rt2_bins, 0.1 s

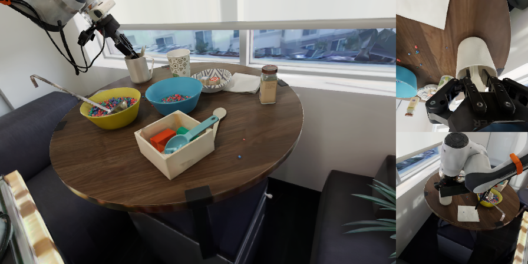R 640 229 95, 38 -27 -89, 56 83 -1, 31. Camera 227 -583 354, 51 62 -60, 71 -70 -11

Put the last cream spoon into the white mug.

0 129 128 127 128 127 127 166
